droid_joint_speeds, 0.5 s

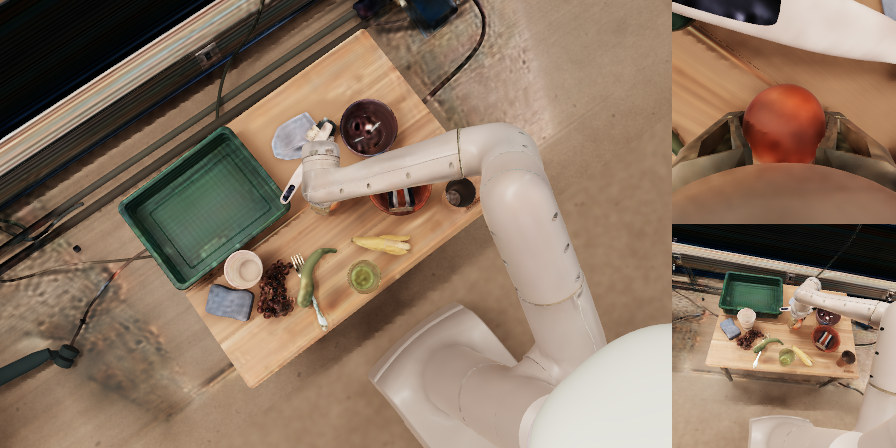R joints -3 56 54 76 -46 69 20, 588 -14 32, 0 0 -100, 59 -81 0, 86. Camera 398 120 1348, 9 -8 -99, -63 -78 1

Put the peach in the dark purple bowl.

[-0.09, -0.15, -0.01, -0.12, 0.16, 0.16, -0.23, 0.72]
